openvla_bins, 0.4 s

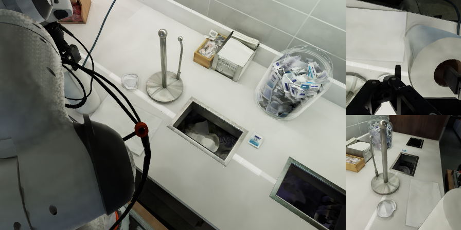R -339 -165 711, -1 47 88, -91 -38 19, 64. Camera 853, 1 -46 -89

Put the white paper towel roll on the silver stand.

127 129 130 128 127 128 70
